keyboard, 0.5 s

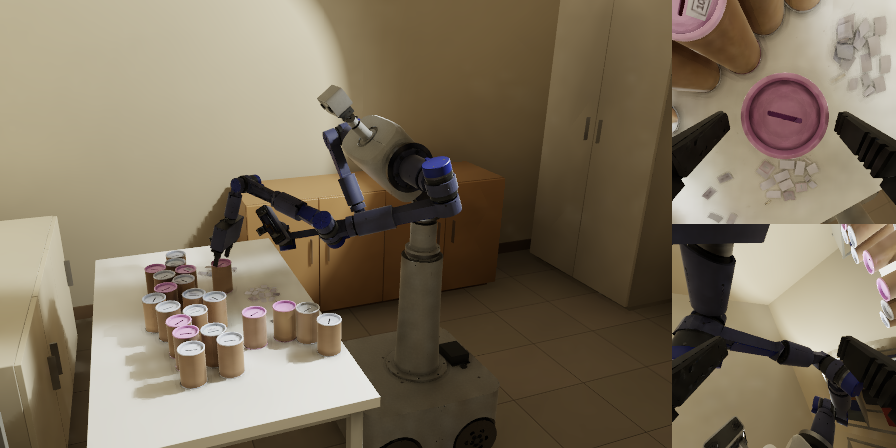R -243 708 1947, -11 -40 -91, 54 75 -40, 82. L -401 825 1908, -26 96 7, 27 0 96, 81. Base. Camera 949, 0 34 94, 100 0 0

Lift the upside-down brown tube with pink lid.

L> d27 r63 s36 B 0 0 0.1
